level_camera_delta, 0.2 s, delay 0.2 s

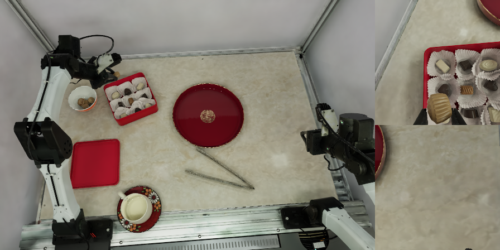R 398 720 280, -10 78 62, 99 1 15, 43. L -289 771 540, 54 76 36, 41 14 -90, 21. Camera 927, 0 92 40, 100 0 0

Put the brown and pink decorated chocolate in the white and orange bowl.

R500500500500500500501 L439502475504520501496
